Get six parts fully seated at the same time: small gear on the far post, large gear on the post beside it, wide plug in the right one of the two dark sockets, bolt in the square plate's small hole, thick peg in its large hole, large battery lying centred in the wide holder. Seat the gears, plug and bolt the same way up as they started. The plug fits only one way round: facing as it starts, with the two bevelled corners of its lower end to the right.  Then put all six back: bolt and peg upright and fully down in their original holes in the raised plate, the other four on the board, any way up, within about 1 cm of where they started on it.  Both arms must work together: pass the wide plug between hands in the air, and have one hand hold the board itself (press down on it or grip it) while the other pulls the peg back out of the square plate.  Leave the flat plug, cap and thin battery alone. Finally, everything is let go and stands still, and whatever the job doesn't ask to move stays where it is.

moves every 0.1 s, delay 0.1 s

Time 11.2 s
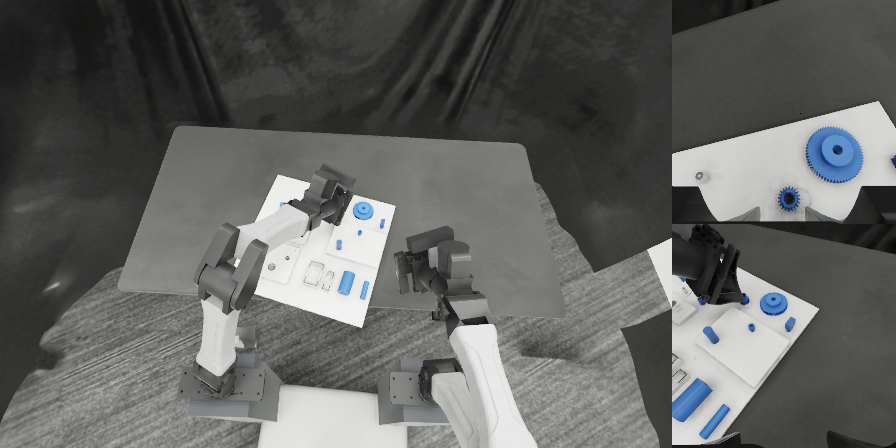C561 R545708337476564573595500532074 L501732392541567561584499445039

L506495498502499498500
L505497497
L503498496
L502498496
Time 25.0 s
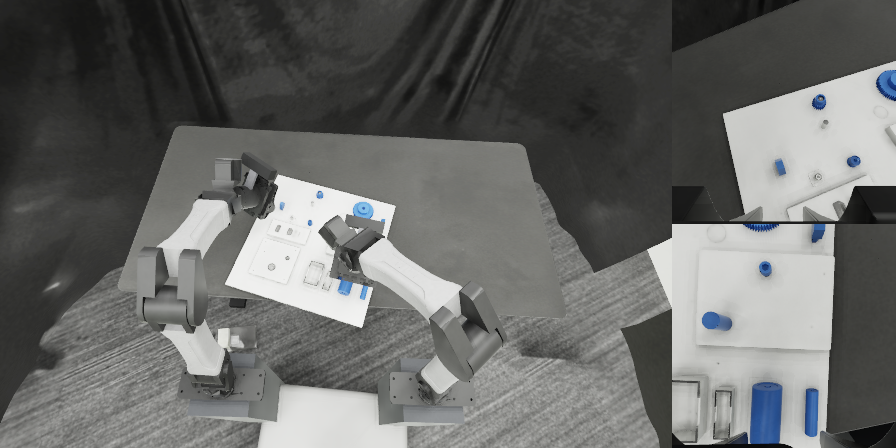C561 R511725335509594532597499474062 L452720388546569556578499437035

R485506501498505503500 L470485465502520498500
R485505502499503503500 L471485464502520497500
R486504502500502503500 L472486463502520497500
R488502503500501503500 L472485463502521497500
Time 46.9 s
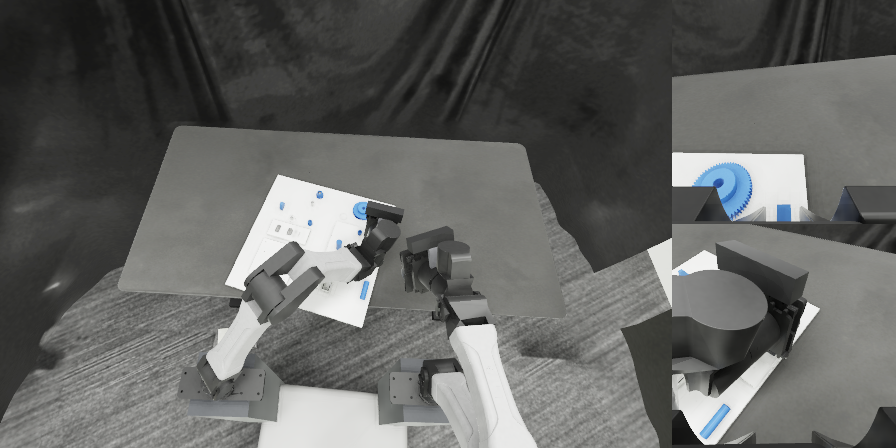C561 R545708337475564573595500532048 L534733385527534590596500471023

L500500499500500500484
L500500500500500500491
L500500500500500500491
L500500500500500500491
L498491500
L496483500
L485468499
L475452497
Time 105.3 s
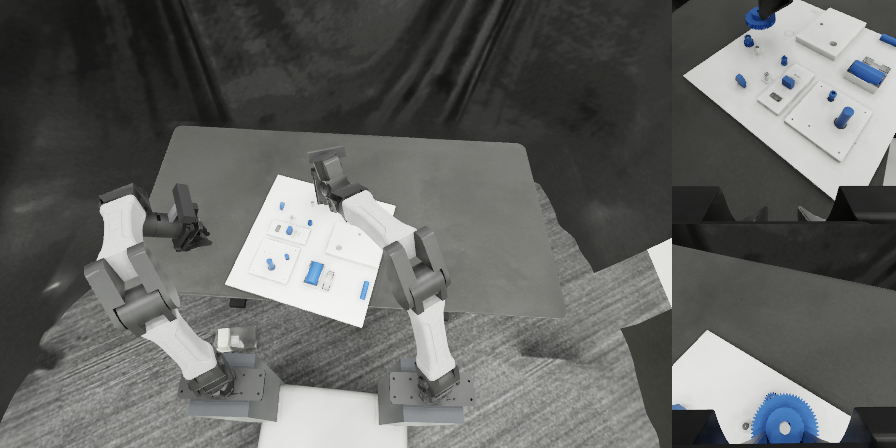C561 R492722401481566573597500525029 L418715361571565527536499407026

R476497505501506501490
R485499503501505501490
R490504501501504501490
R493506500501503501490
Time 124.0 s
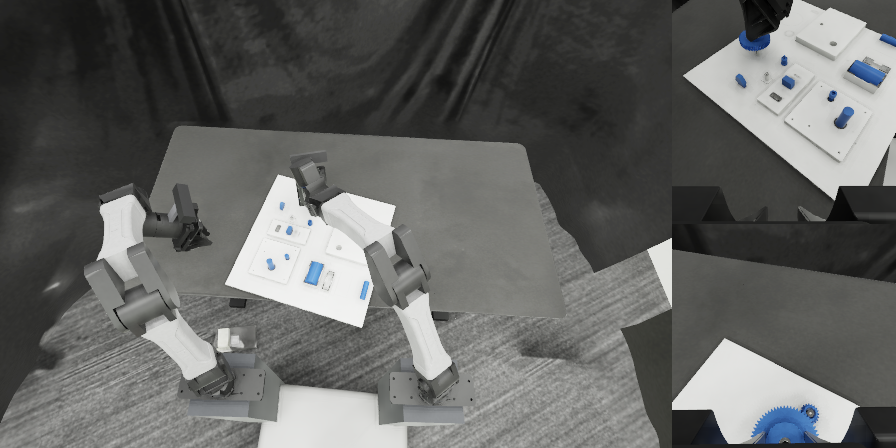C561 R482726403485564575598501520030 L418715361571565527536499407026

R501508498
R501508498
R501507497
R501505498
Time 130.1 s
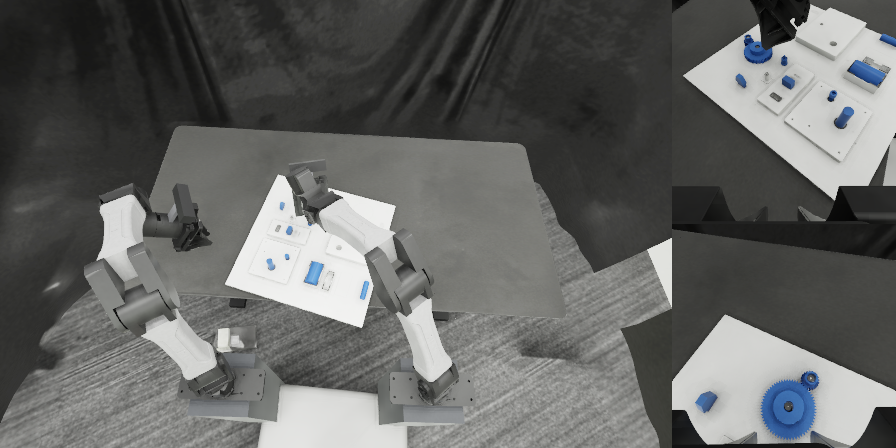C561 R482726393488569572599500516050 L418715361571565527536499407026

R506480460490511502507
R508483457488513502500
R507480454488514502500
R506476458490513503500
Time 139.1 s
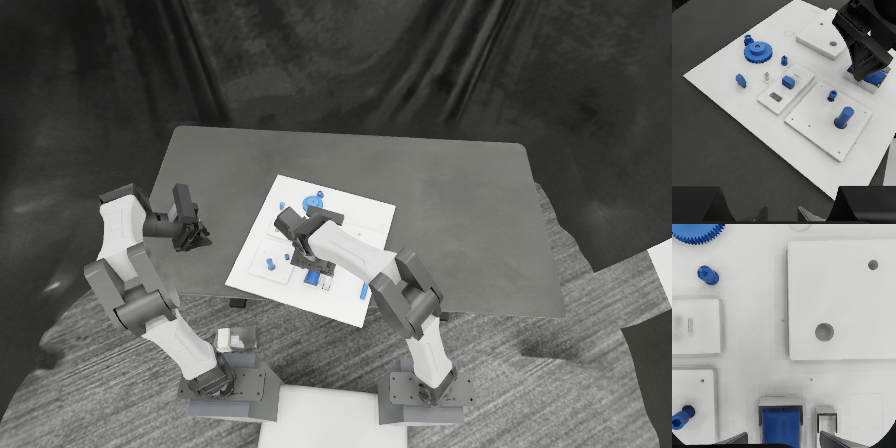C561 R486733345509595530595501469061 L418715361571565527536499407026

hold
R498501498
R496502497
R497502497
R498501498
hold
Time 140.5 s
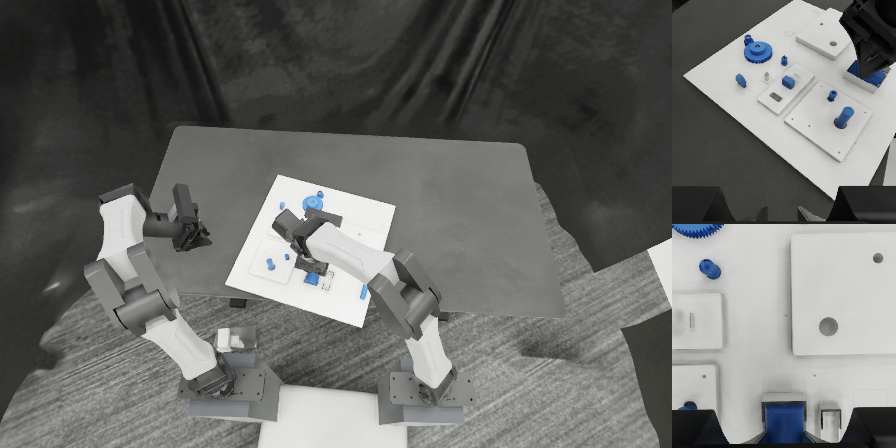C561 R485734345509595529595501469029 L418715361571565527536499407026

R501492501
R501484502
R502475502
R503468502
R511464498
R520461493
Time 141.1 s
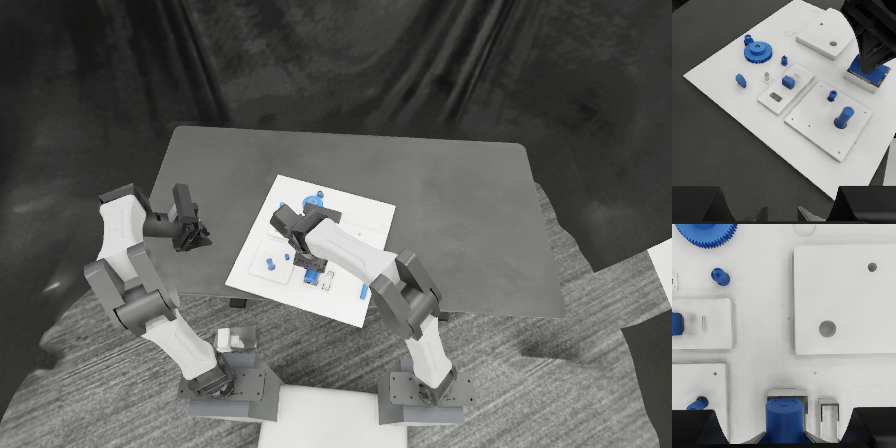C561 R485729345509595529595501469029 L418715361571565527536499407026

R533467487
R542471484
R538479486
R531496489501501502490
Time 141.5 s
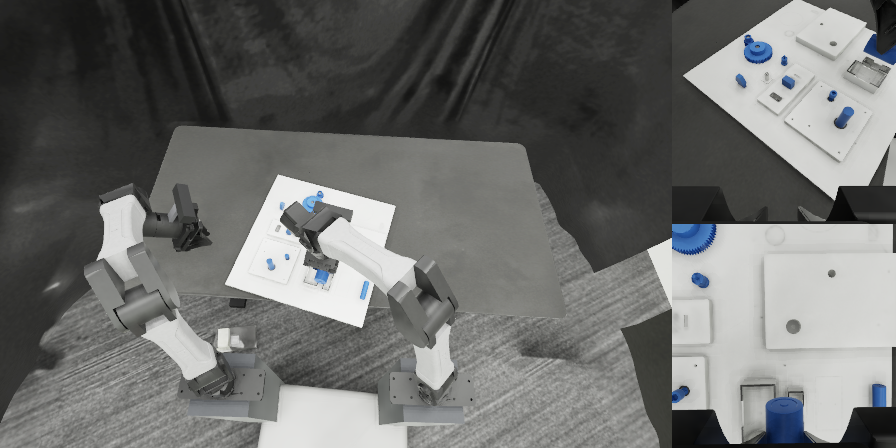C561 R494723341511595528595498469029 L418715361571565527536499407026

R521509493
R519515492
R513508497503500504490
R506502503505500505490
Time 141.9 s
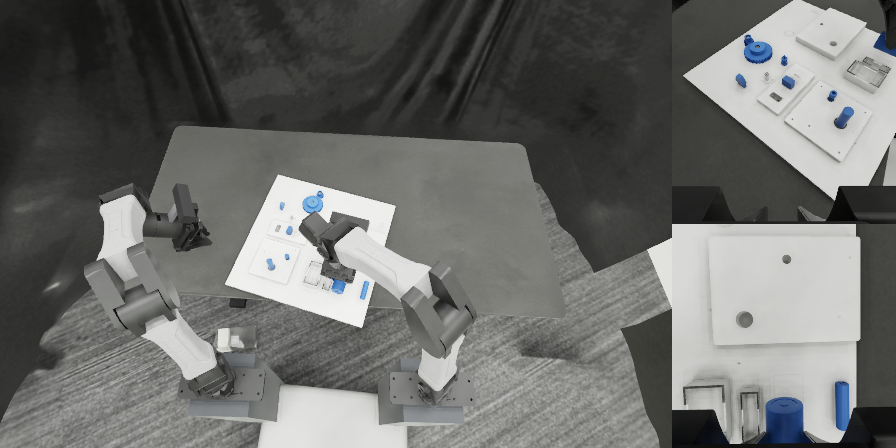C561 R504729336514596525595494469029 L418715361571565527536499407026

R502498507506500506490
R502499506505500506490
R502498505504500505490
R501497505504500505490
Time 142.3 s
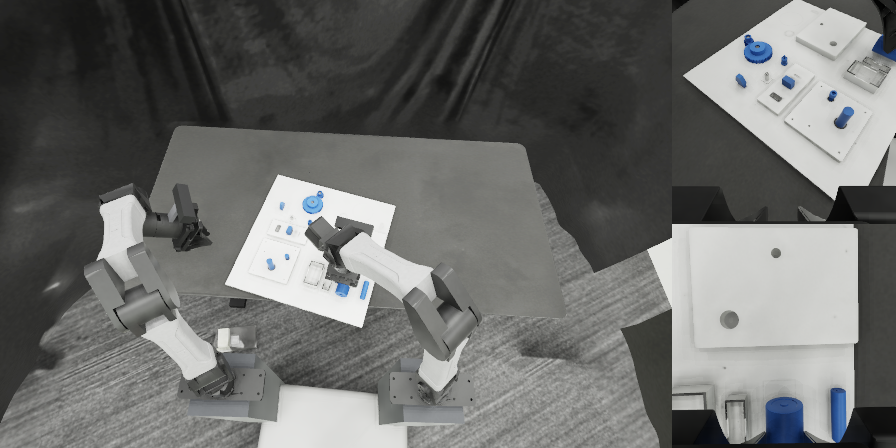C561 R506732336513596526595495469029 L418715361571565527536499407026

R500496506504500505490
R500495506504500505490
R501496506503500505490
R501499506503500504490
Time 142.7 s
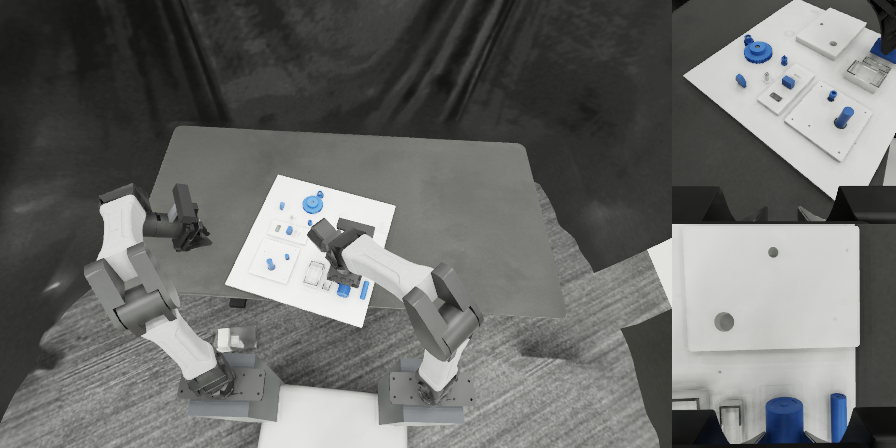C561 R506734336512595527595496469029 L418715361571565527536499407026

R501500505503500504490
R501500505502500503490
R501500504502501503490
R501499504502501503490
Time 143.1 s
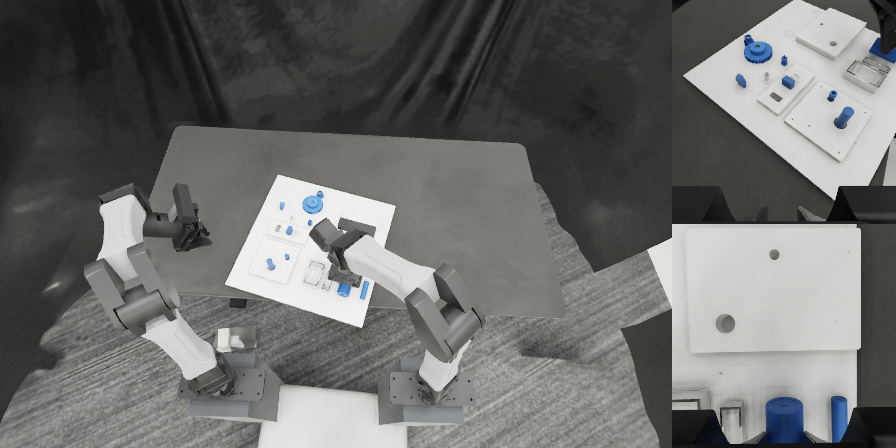C561 R506734337511595528595498470029 L418715361571565527536499407026

R501499504502501503490
R501499504502501502490
R501499504502501502490
R500499504
R500499504
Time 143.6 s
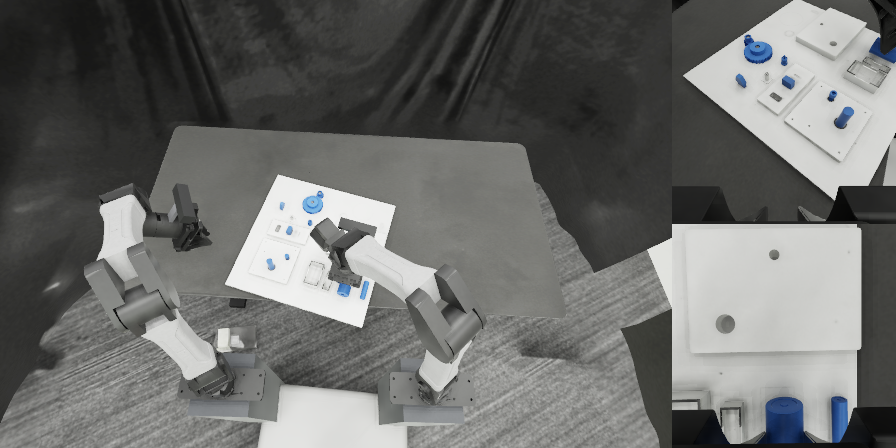C561 R507734337510595528595499469029 L418715361571565527536499407026

R500500503
R500500502
hold
hold
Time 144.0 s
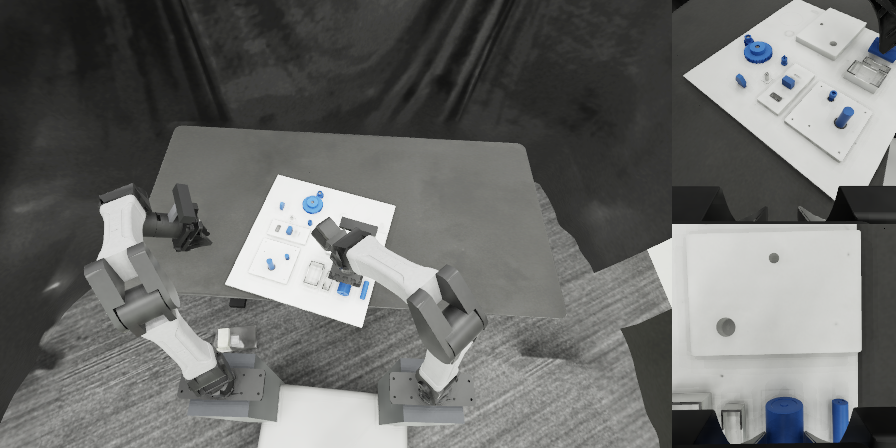C561 R507734337509595529595500469029 L418715361571565527536499407026

hold
R500500501501500500521
R500500501500500500521
R500500501500500500520
hold
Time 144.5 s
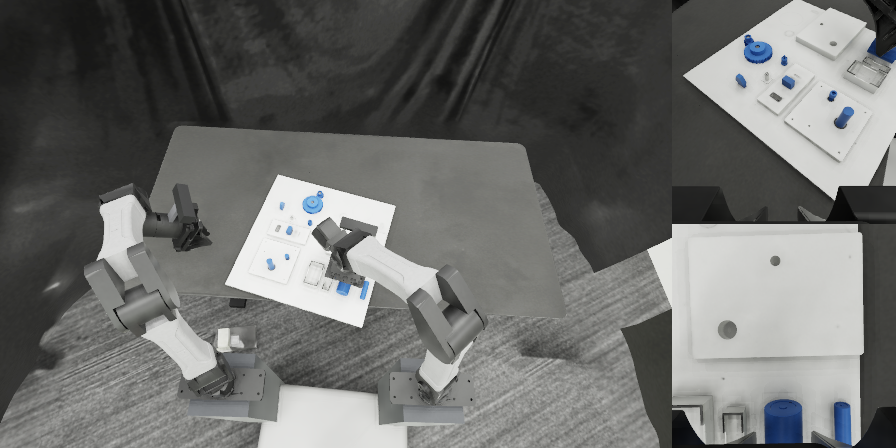C561 R506734338509595530595501469049 L418715361571565527536499407026

R501499497
R501499497
R501499497
R501499497
R501499497
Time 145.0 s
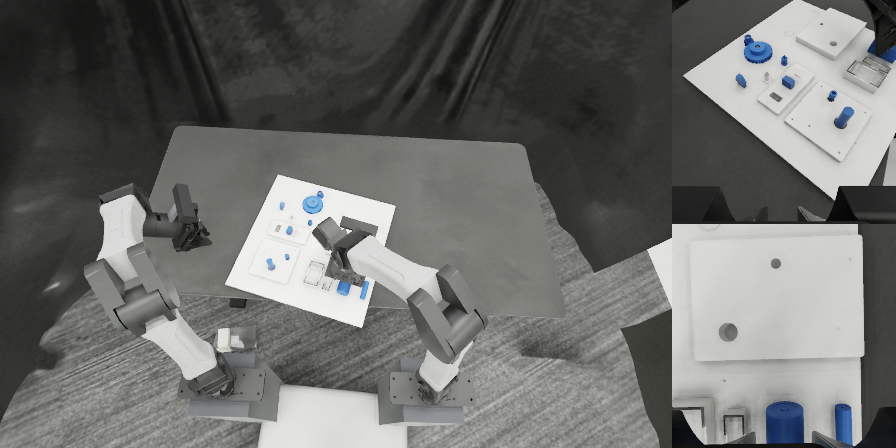C561 R507734338509595530595501468048 L418715361571565527536499407026

R500489498
R499480499
R494467501
R490459501
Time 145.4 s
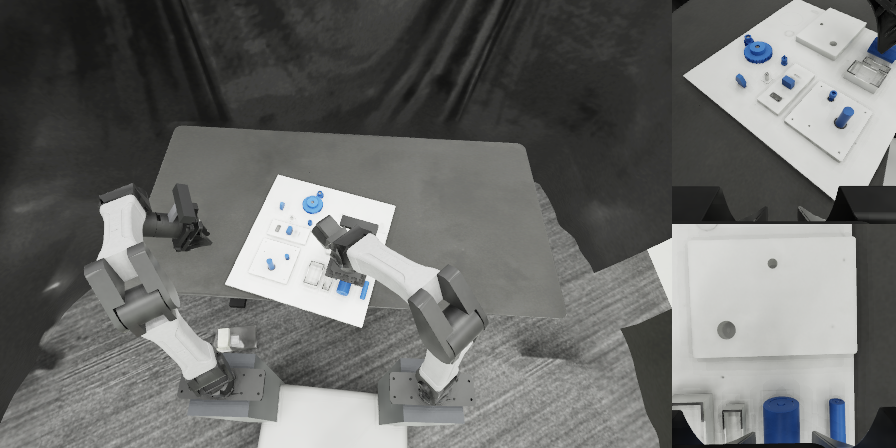C561 R507731338510595529595500468048 L418715361571565527536499407026

R483456503501498501500
R480458504500497500500
R479473502501492500482
R482489500502489499482
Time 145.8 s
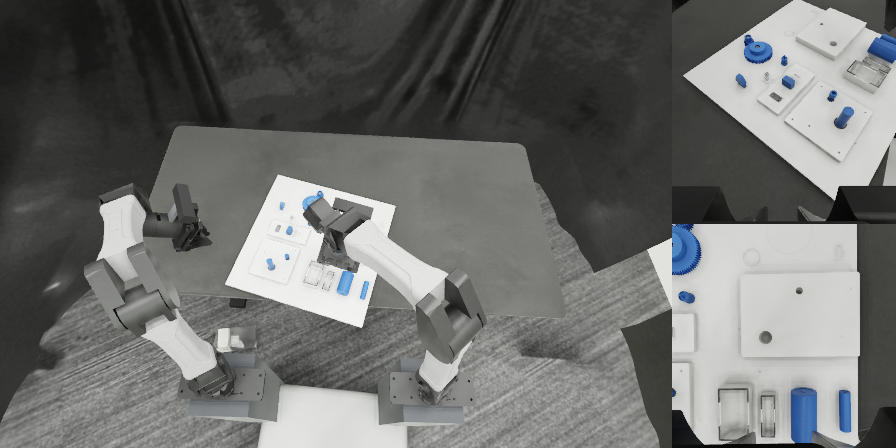C561 R500716343506594533596504471043 L418715361571565527536499407026

R485501499504483498492
R482503503506479499510
R477503510510476501500
R474503513512475502500
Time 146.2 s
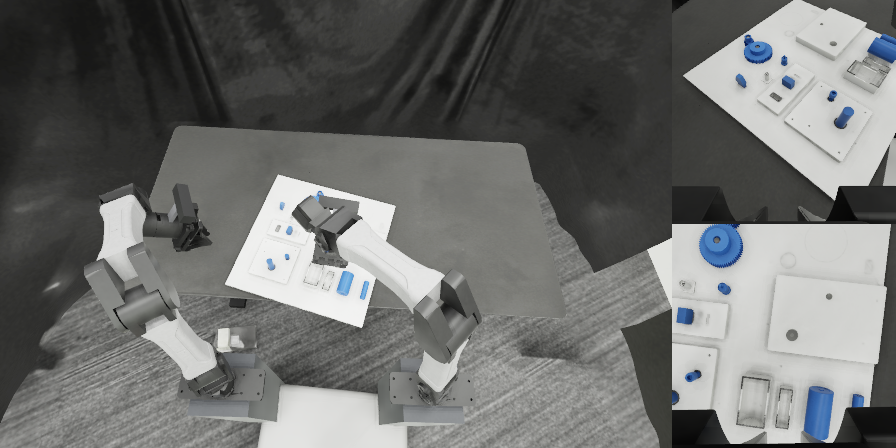C561 R495714343501593537599505486029 L418715361571565527536499407026

R473503513512474502500
R472501514513473503500
R471499514513473504500
R470499513513472505500
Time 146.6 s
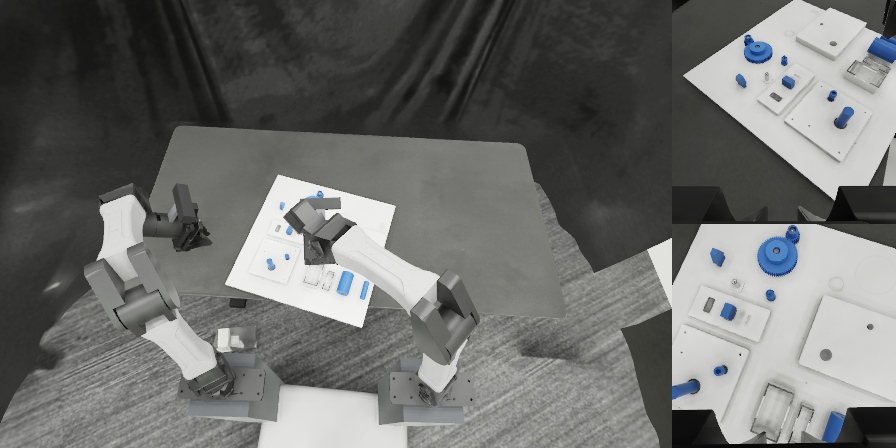C561 R489715346490589545599505511030 L418715361571565527536499407026

R469498512513472505500
R468497512513472506500
R467503512513472506500
R467509513513471506500
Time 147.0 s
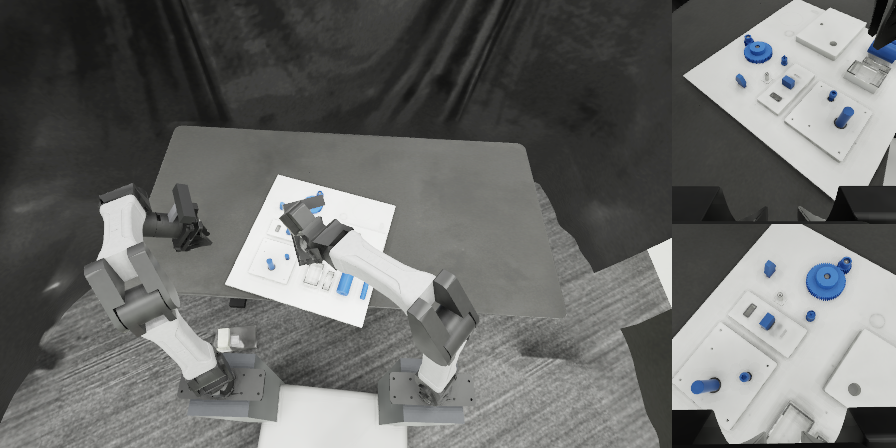C561 R482716350476583550593505536030 L418715361571565527536499407026

R467518512513471506500
R467525512513471505500
R469526511512474505500
R472522511511477505500
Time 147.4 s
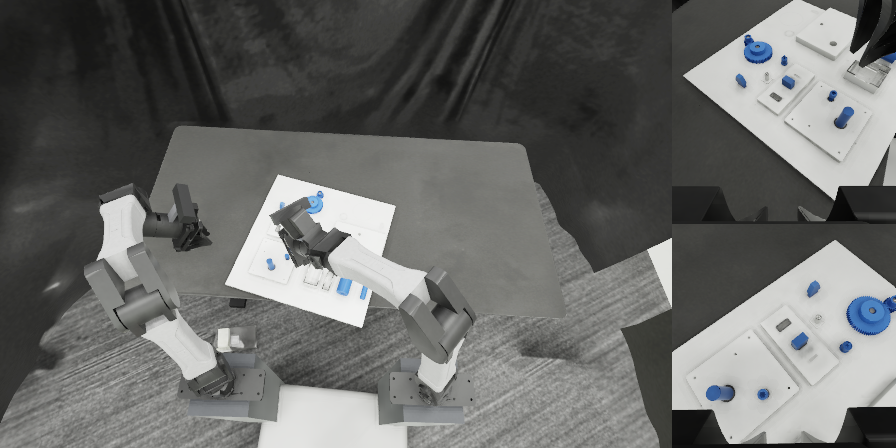C561 R476722353461577550581503559030 L418715361571565527536499407026

R475516509509483505500
R477511508507487505500
R482507505505491505500
R486509502503494504500
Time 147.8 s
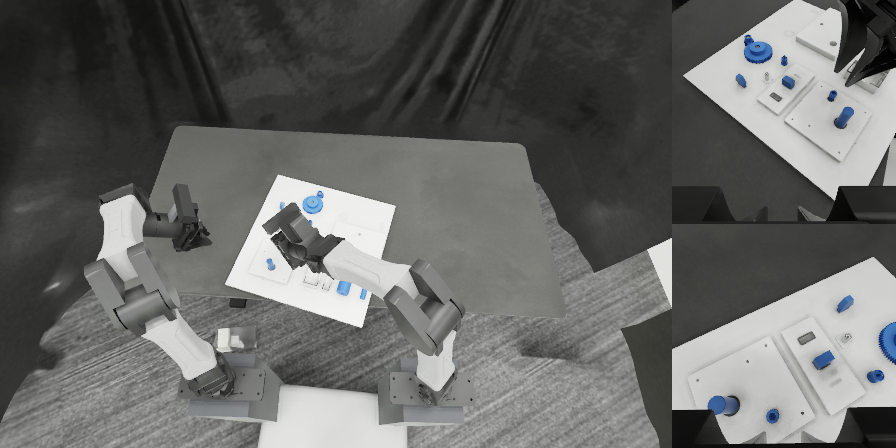C561 R470728356452573549571500570030 L418715361571565527536499407026

R489510500501496503500
R490512499500497502500
R492512498
R492511498
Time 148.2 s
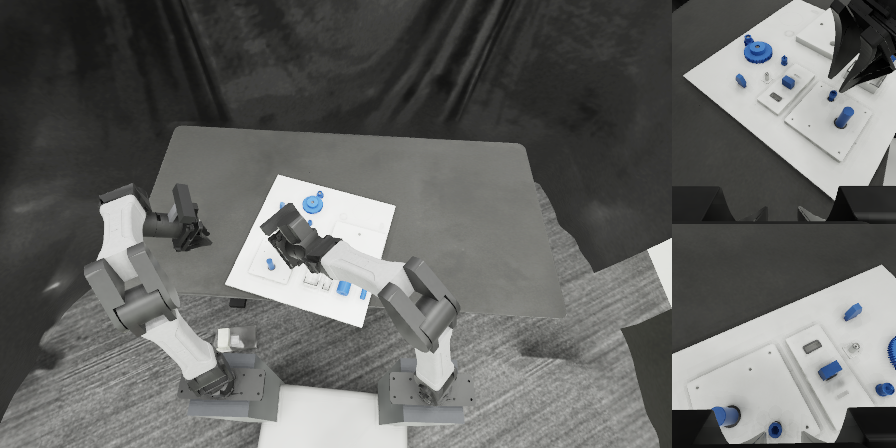C561 R468730357450572549569500572030 L418715361571565527536499407026

R491510499500498502500
R490509500501498502500
R490508499501497502500
R491505498501497502500
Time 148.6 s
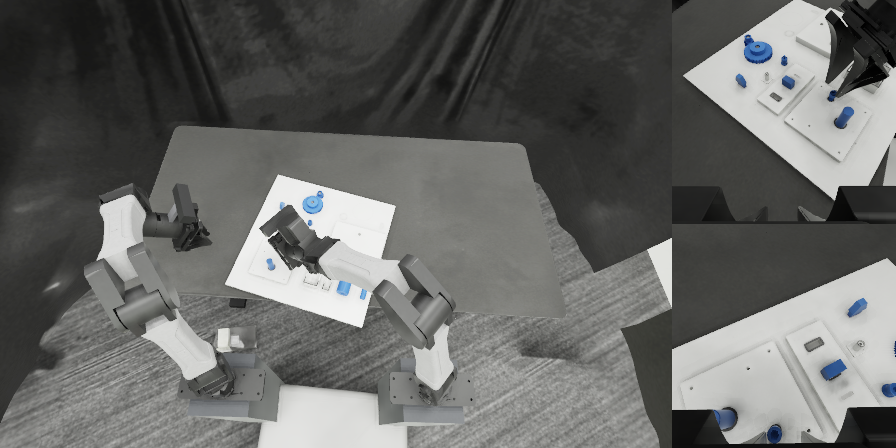C561 R468733357450572548569500572030 L418715361571565527536499407026

R492503498501498502500
R492502498501498503500
R493502497500498502500
R493502497
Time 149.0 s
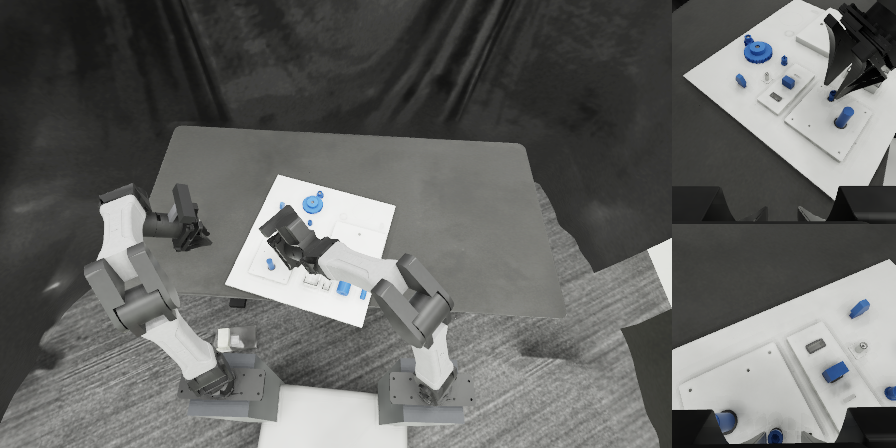C561 R467733358450572548569499572030 L418715361571565527536499407026

R494503496
R495503497
R496502498
R498501499
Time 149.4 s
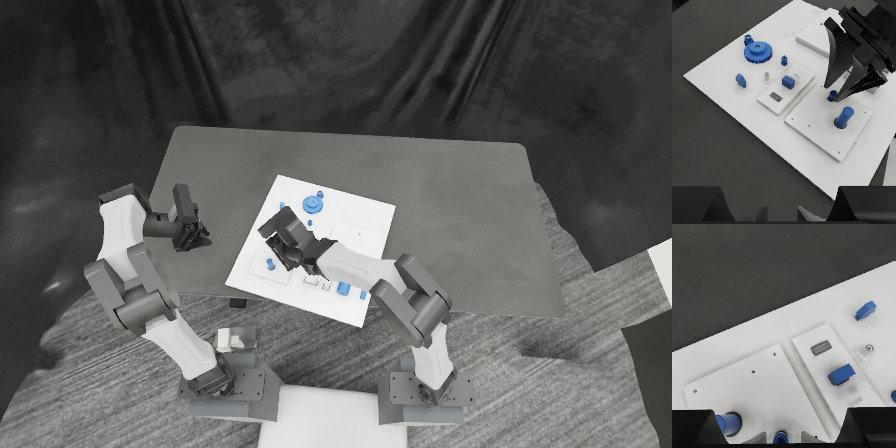C561 R466733357449571548568500573030 L418715361571565527536499407026

hold
R501502499
R501502499
R501502499
R502502499
R501501499
hold
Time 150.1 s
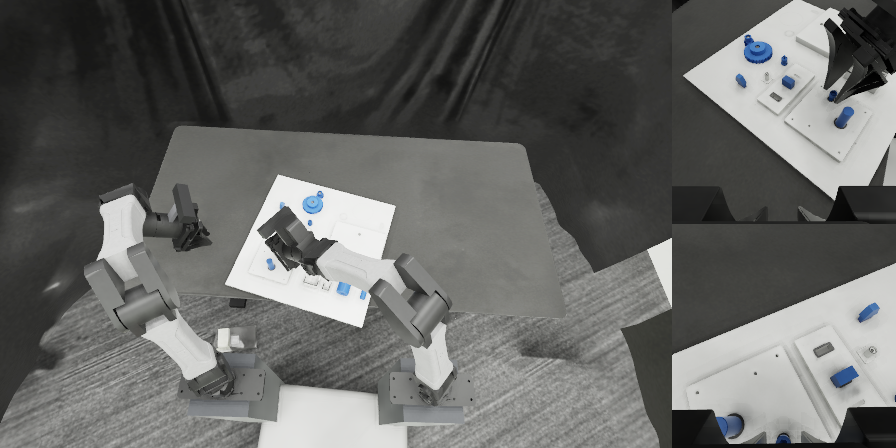C561 R466734357448571547568501574030 L418715361571565527536499407026

hold
hold
R501500500500500500470
R501500500500500500470
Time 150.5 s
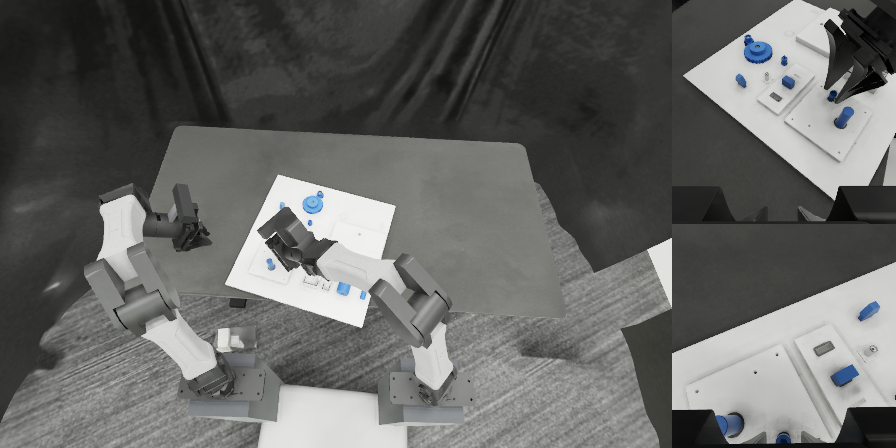C561 R466734357448571547568501574023 L418715361571565527536499407026

R501500500500500500484
R501500500500500500491
R501500500500500500491
R501500500500500500491
R500492500
R500484500
R503475501
R506466502
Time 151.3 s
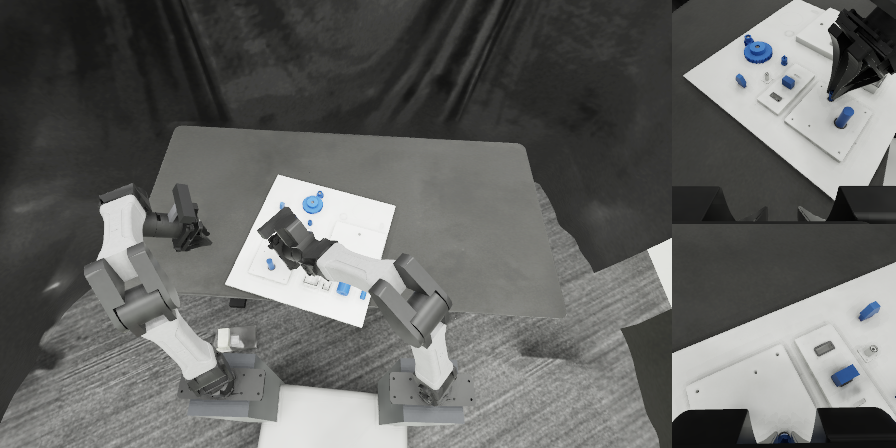C561 R466734357448571547568501574010 L418715361571565527536499407026

R516452506
R525440508
R537437513500503500491
R544440517500505499491
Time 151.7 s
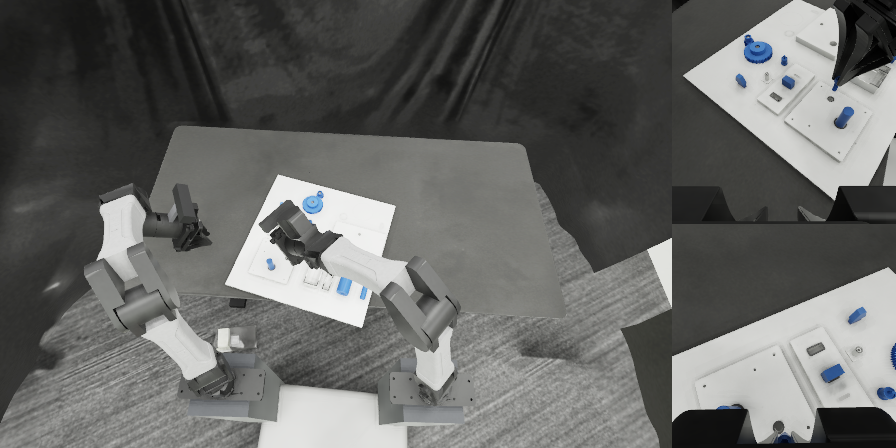C561 R469725358449572546568501574010 L418715361571565527536499407026

R547458515497508497491
R548475511494510495491
R547487507491511494491
R547490507491513494491
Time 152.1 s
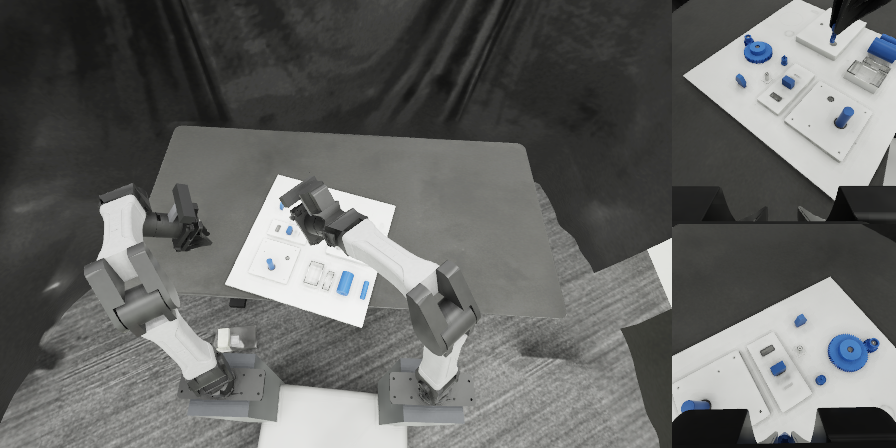C561 R483714365455574549575502566010 L418715361571565527536499407026

R547489509491514495491
R544488510492514495491
R543497511492515495491
R542507511492515494491
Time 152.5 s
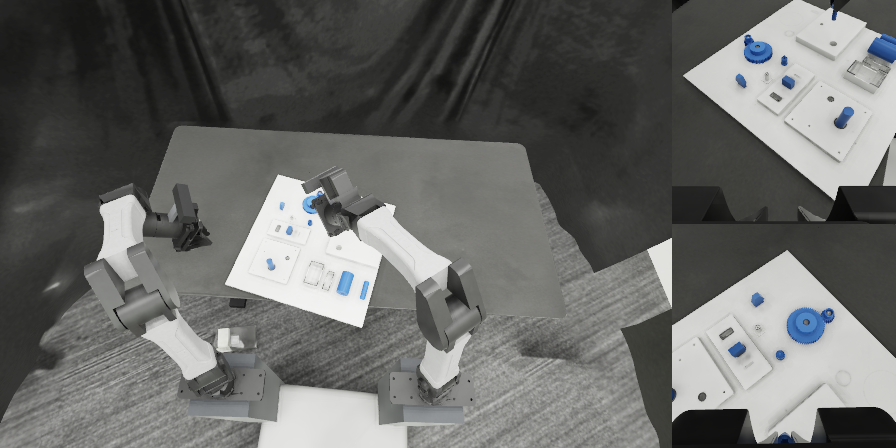C561 R496713369465581548583503556010 L418715361571565527536499407026

R540516509492514494491
R536522507492512494491
R530520507494510495491
R524519506496509496491
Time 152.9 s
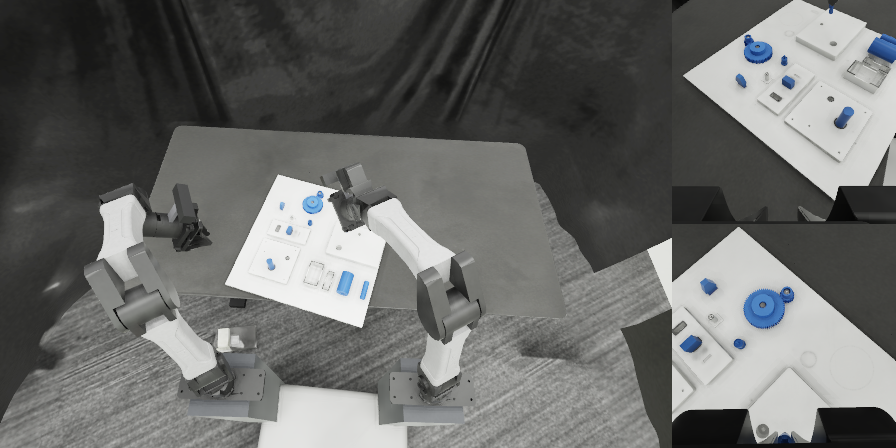C561 R507718372474586545589503546010 L418715361571565527536499407026

R520518504496508497491
R515513503498506497491
R512510505499505498491
R510508506500504498491
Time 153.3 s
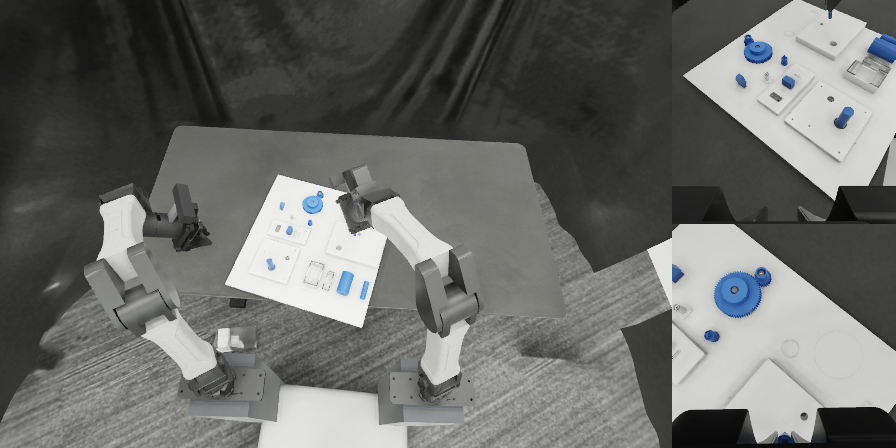C561 R512724372479588542591502541010 L418715361571565527536499407026

R510508508501504499491
R511509507501504499491
R509506506501504499491
R508505507501503499491
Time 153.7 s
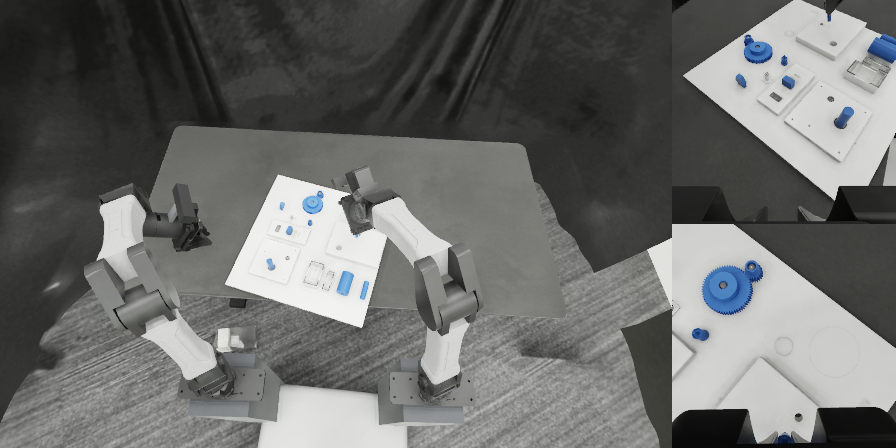C561 R514726372480589541592502539010 L418715361571565527536499407026

R507505508502503499491
R508507507502502499491
R508506506
R507503506
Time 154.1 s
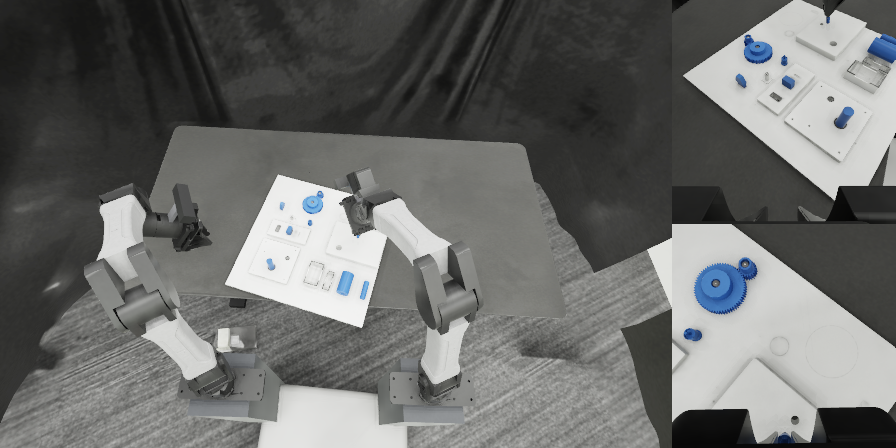C561 R515728373481589542592502538010 L418715361571565527536499407026

R505500506
R504499506
R504500505
R504499505
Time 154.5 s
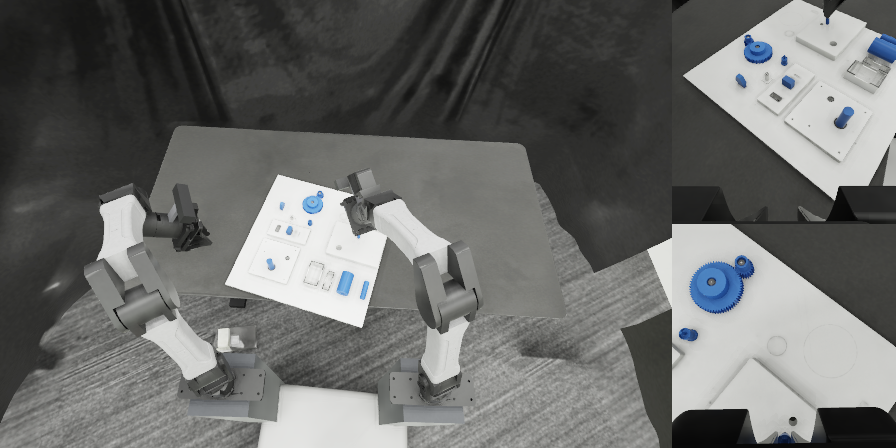C561 R515729373481589542592502538010 L418715361571565527536499407026

R504500504
R504500503
R502500502
hold
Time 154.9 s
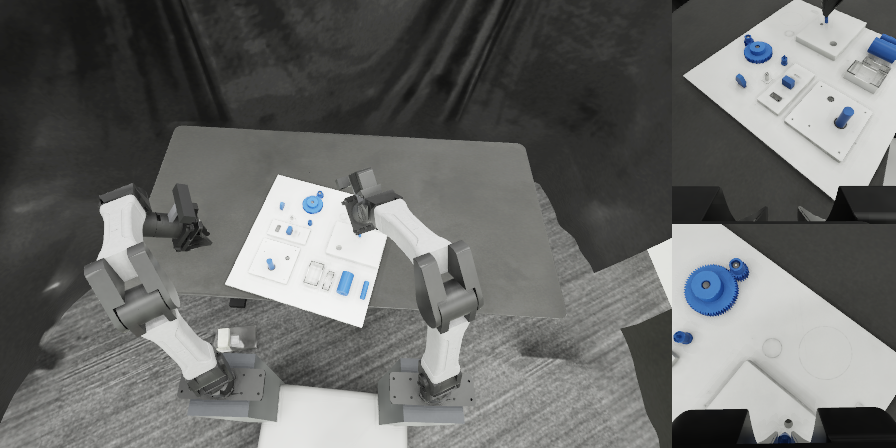C561 R516729374482588543593501537010 L418715361571565527536499407026

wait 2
R500503501499500500491
R500506501498500499491
R501509501497500499491
R501508502497500499491
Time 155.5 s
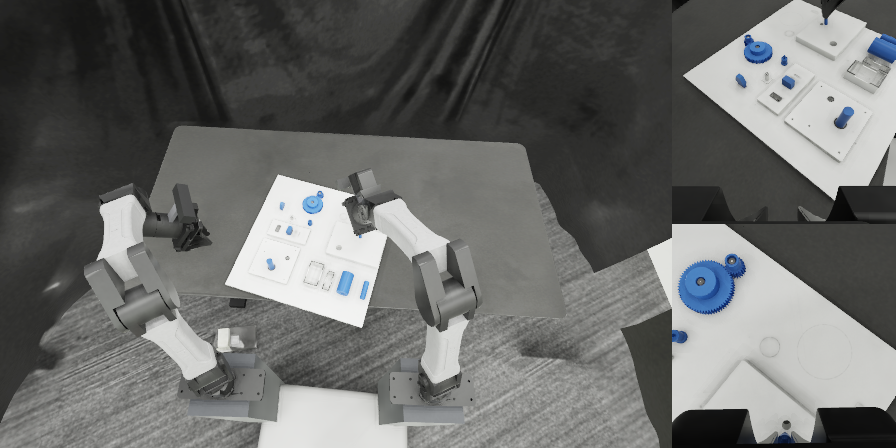C561 R516730374483589542593501537010 L418715361571565527536499407026

R501508503497500499491
R500508503497500499491
R500507502497500499491
R500506500496500499491
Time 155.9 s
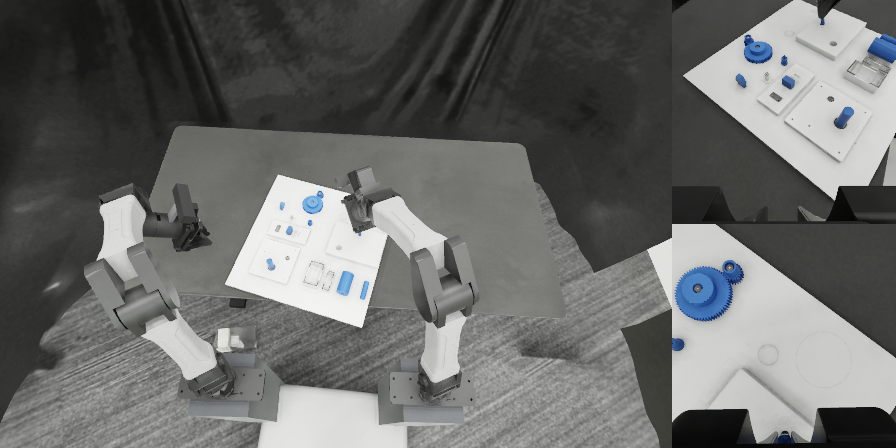C561 R516731376483589542593501537010 L418715361571565527536499407026

R500505499497500499491
R500502500
R500502500501500501491
R500502499505500502491
